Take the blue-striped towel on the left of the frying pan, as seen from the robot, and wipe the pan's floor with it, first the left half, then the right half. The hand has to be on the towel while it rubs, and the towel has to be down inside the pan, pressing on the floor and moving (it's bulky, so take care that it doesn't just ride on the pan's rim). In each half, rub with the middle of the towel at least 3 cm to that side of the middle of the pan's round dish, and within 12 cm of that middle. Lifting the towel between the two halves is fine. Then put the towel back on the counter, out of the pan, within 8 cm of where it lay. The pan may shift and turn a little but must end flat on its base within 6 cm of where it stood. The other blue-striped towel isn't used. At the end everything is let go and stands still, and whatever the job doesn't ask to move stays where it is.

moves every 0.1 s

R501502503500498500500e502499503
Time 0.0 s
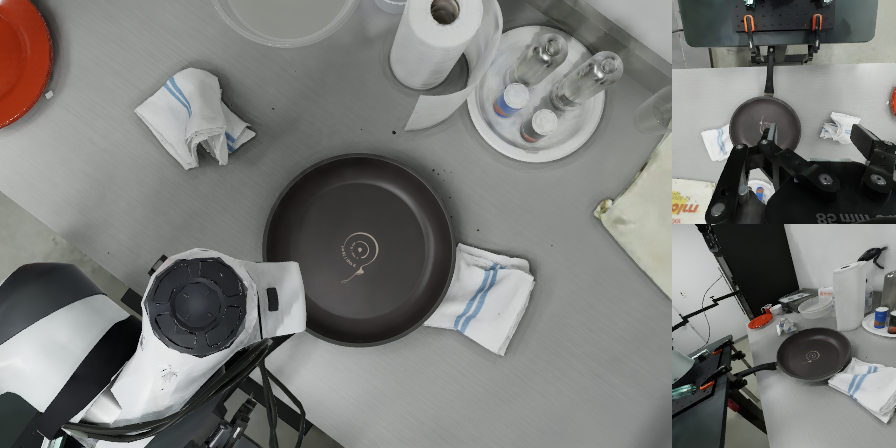C588 R466730238488599494422495563084e403635149

R504508513500494499500e509497511
R509517527501487498500e519494525
R513529545501478497500e531491541
R516542561501471497500e542491560
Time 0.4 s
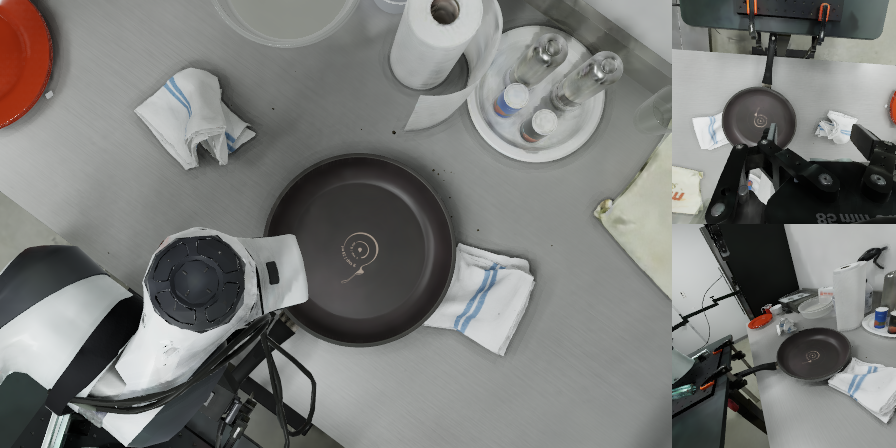C588 R468735245491599495415495552084e407634155

R516555574501464497500e550495577
R513569584500459497500e554502591
R506581590500455497500e555512601
R497592591501452497500e551523607
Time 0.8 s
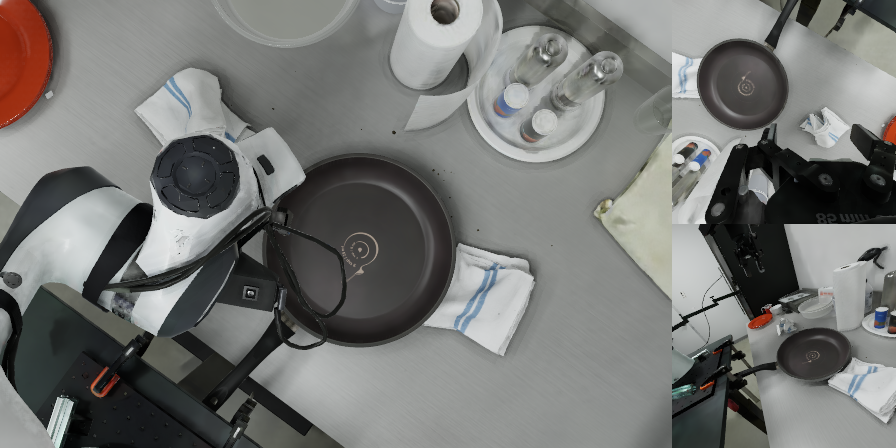C588 R469754267497600495401497514084e420634176

R487600589501451498500e545534607
R479603581502452499500e537544603
R475602571502455499500e528550595
R473595560502459499500e520553584
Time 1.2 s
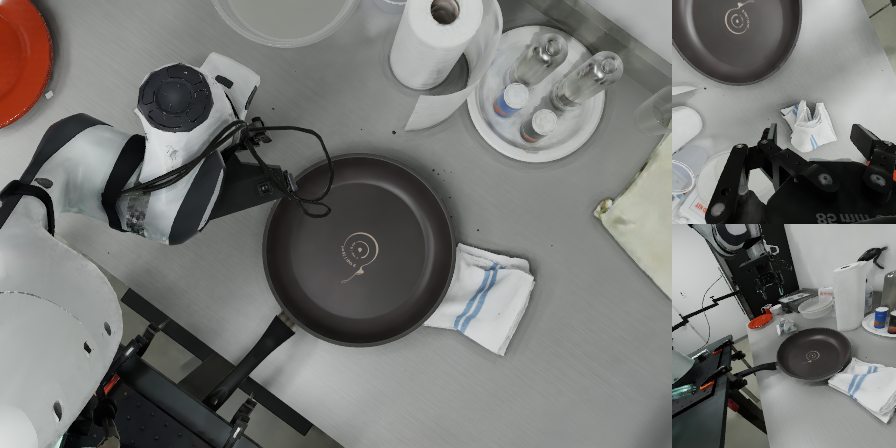C588 R461784289499600497406498466084e431644204

R473584549503464500500e513551569
R477566538503471500500e508543553
R486544527502479500500e505532535
R495522518502488499500e503518519
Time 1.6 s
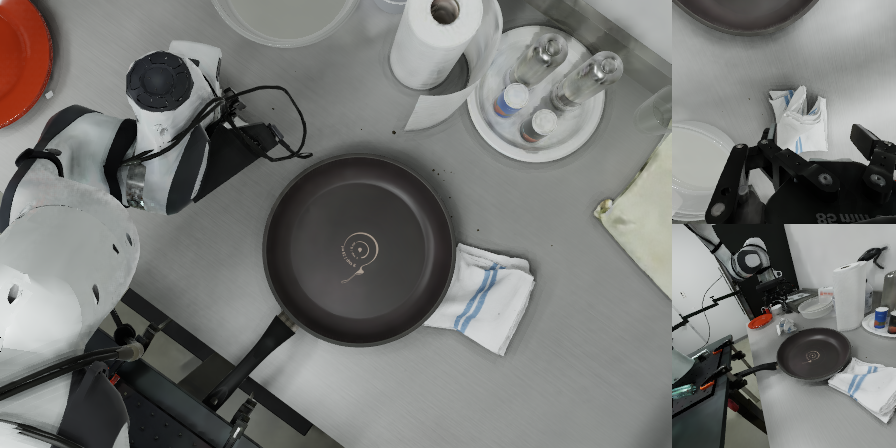C588 R452805298499600498418498442084e434656220

R502507513502493499500
R504499509501496498500
R504497507501497499500
R503497505
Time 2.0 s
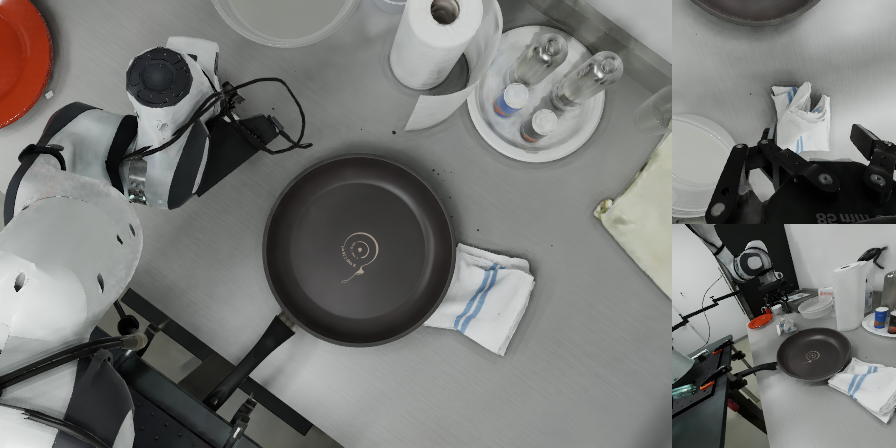C588 R452806300499600499420499439084e434658222

R503498504
R502499502
R502499501
hold
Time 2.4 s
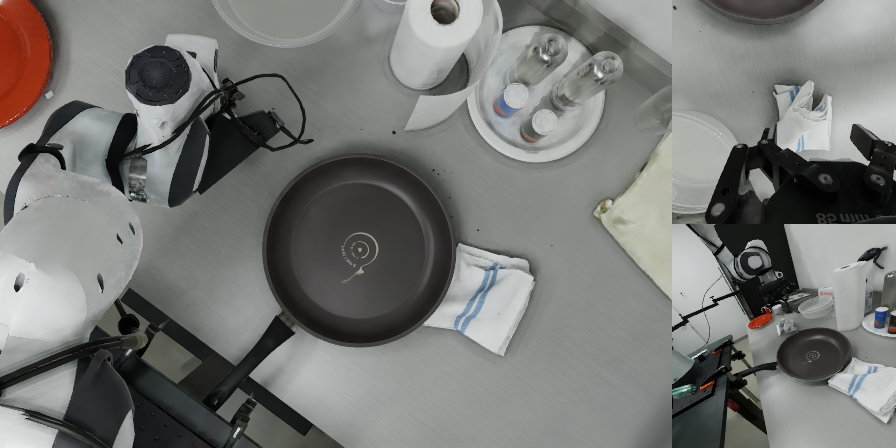C588 R453805301500600500421500438084e434658222

hold
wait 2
R500509500
R499518500500499500500
R497530501
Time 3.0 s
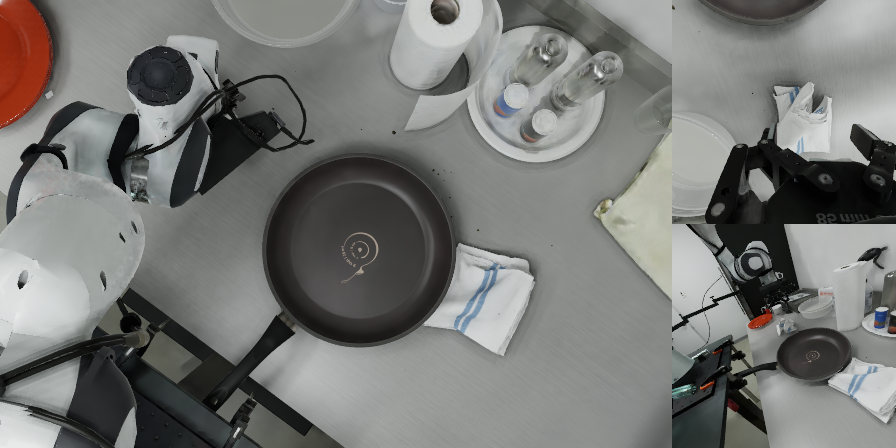C588 R453807300500600499422499438084e435659223

R497539502501498500500
R498542504
R499540504
R500529505
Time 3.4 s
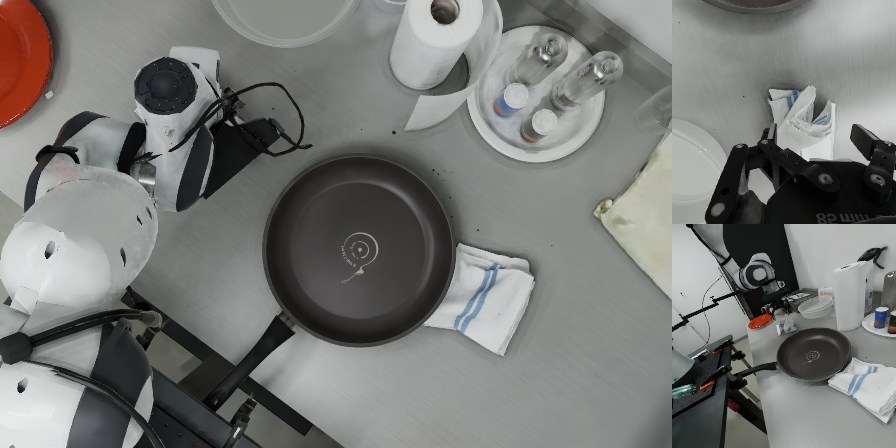C588 R452819300499600499423498437084e437666228

R502524505
R503519505
R503517505
R502516504
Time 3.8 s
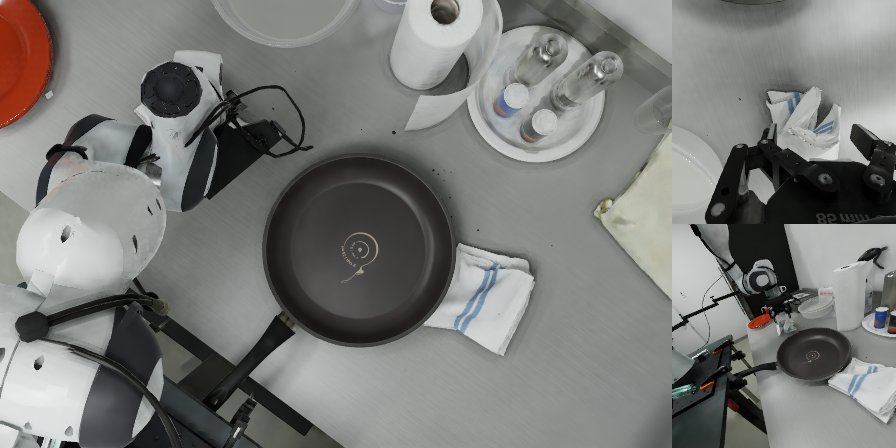C588 R452825300499600499423498437084e438670231

R502511504
R502510503
R502509503
R502510503
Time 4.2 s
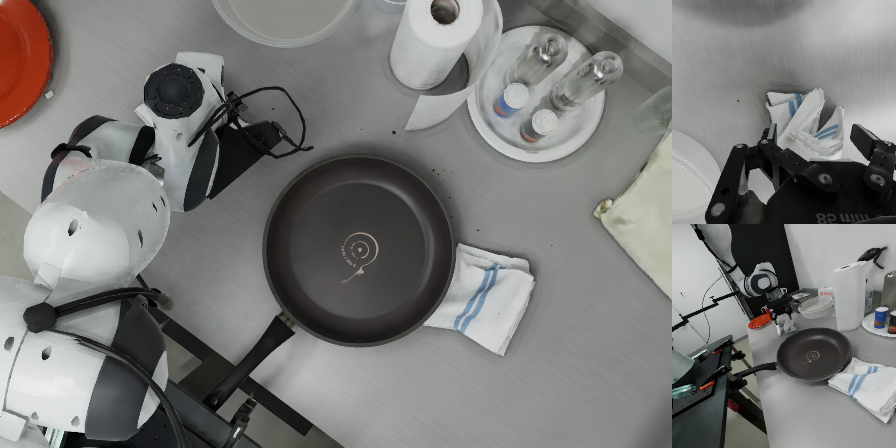C588 R452827300498600499423498437084e438672232

R502509503
R502507503501500498492
R502504502501500498492
R501502502501500498476
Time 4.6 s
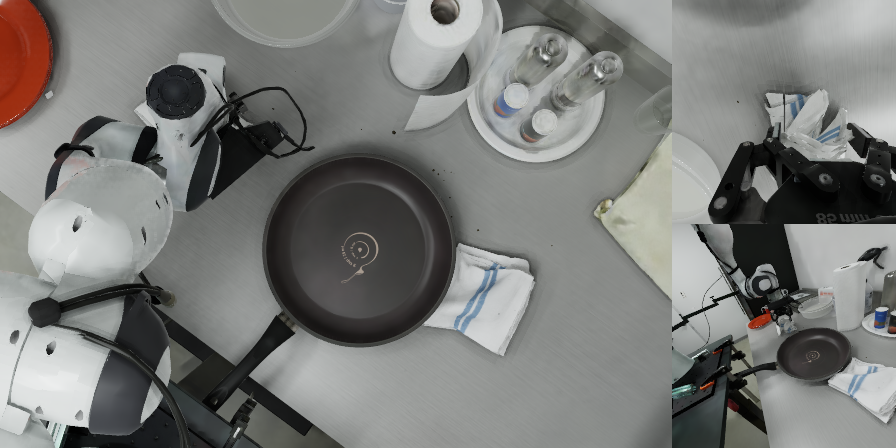C588 R452829301499600499423498436074e438674233

R500500501501500498482
R500499501501500498460
R499498501500500499460
R499499500500500499460
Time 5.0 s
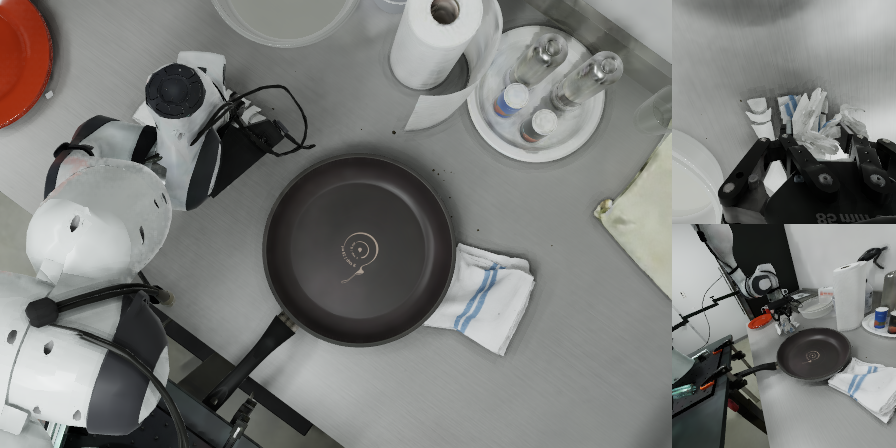C588 R453828301499600500423499436050e438673233

R498500499500500499460
R498500499500500499460
R498500499500500499460
hold
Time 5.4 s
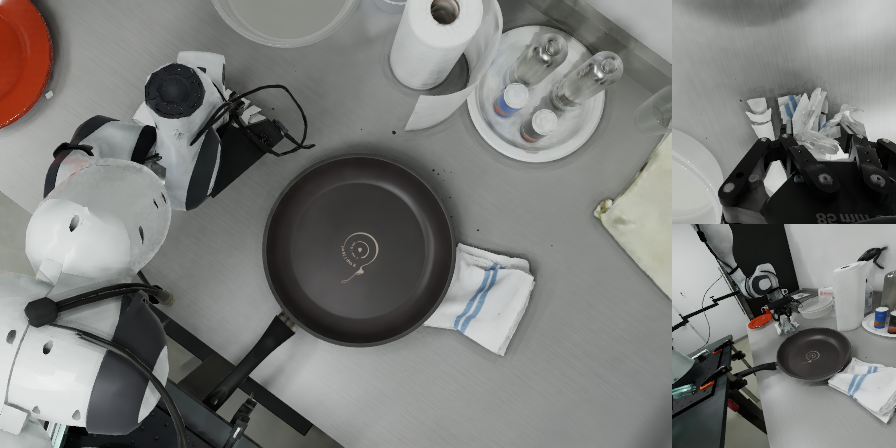C588 R452828301499600500423499436050e438673233

hold
hold
hold
hold
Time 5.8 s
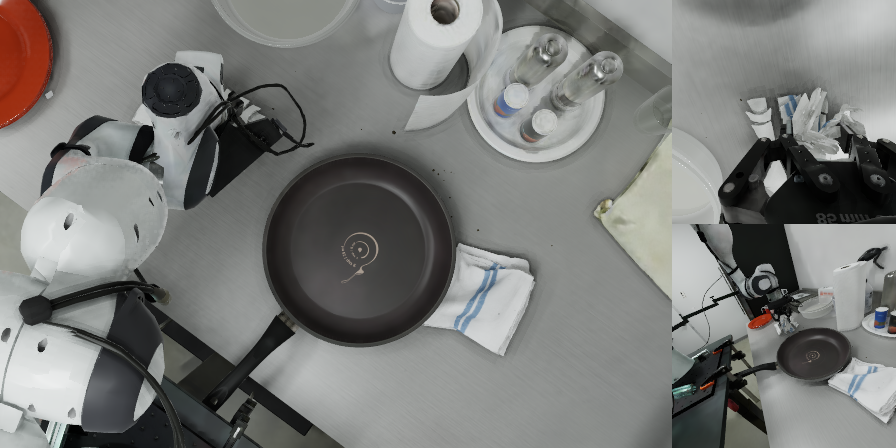C588 R452828301500600500424500436050e437673233

hold
hold
hold
hold
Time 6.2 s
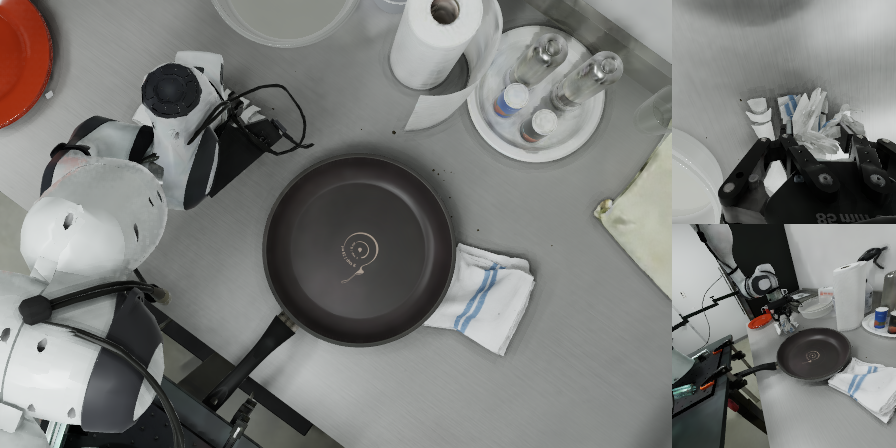C588 R452829301500600500423500436050e437673233

hold
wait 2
R499494499
R500488499
R500480499
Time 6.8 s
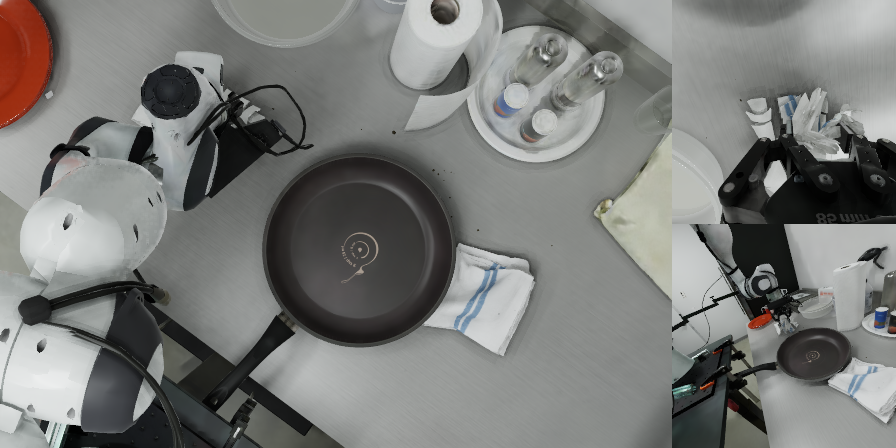C588 R452828301500600500423500436050e437673233

R500472499
R500456498
R500443497
R502431493
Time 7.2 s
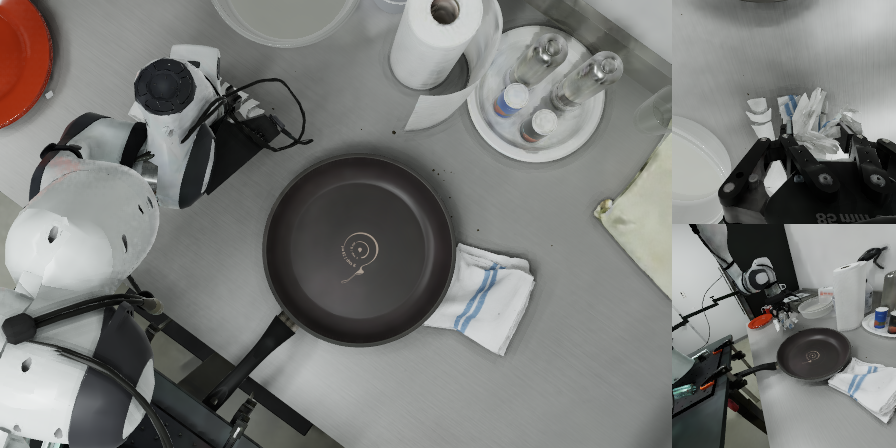C588 R453819303501600501423502436050e436667229

R504423489
R515436478496506501490
R524453469493512501490
R522472472494511501490
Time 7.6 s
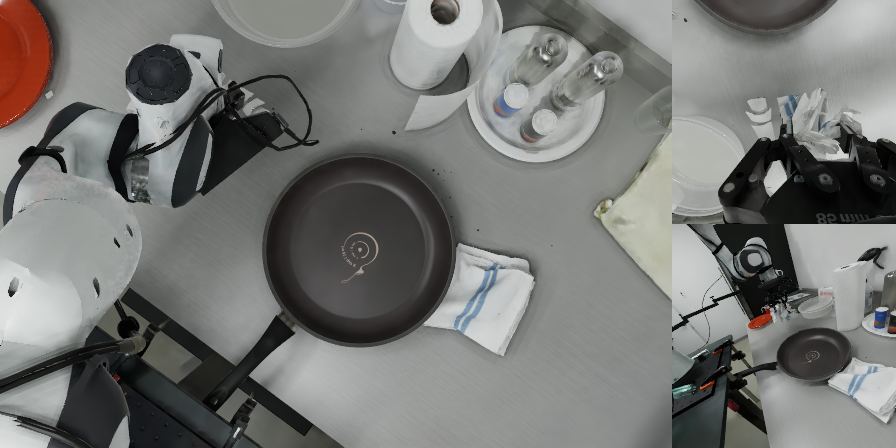C588 R457803299503600498420501441050e434657221

R526486470494513501490
R529493469493514500490
R531494468493515500490
R535492467493516500490
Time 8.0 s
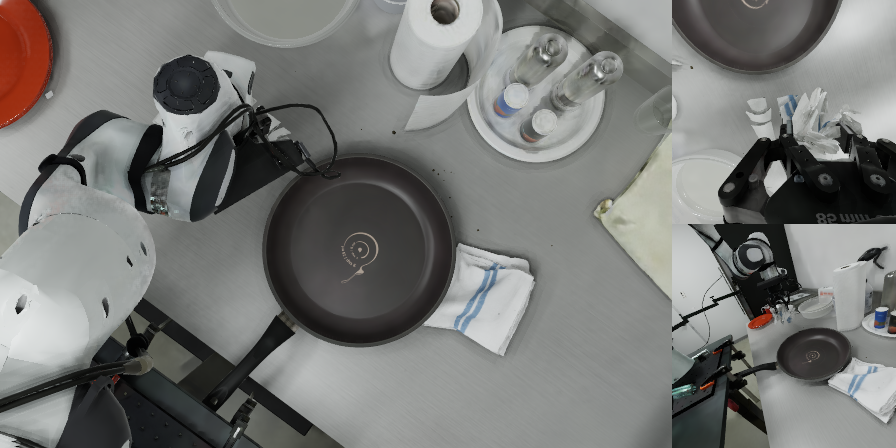C588 R465803290503600492412499452050e435655218

R536490467493516500490
R535489468493516500490
R534489468493516500490
R534490468493516500490
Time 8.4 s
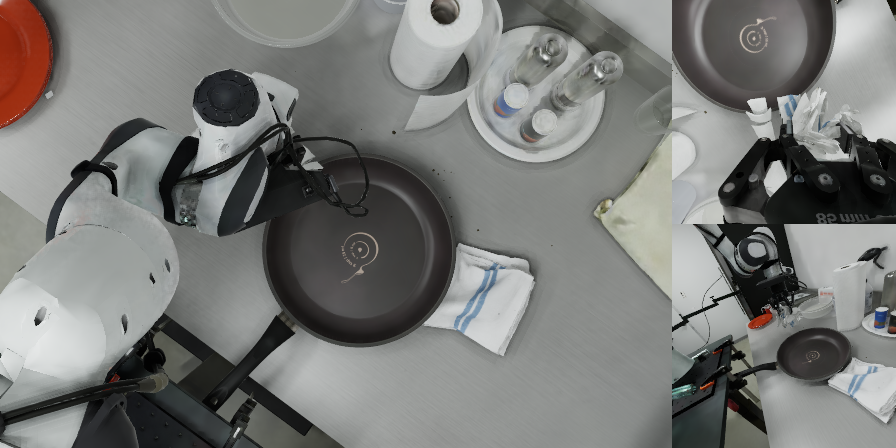C588 R476803280504599484406498467050e437654217

R533490469493516500490
R534490469493516500490
R536490470493516500490
R535490472493516500490
